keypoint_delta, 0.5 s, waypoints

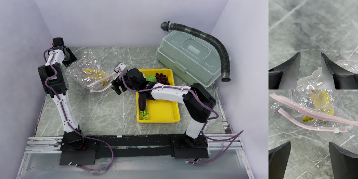R -91 787 510, -77 37 52, 55 0 83, 72. L -415 889 738, -10 84 54, 80 -25 54, 40. Camera 942, 1 86 51, 100 -1 0

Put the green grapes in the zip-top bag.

R615440531595626418577624438 L500500500504499502496501498
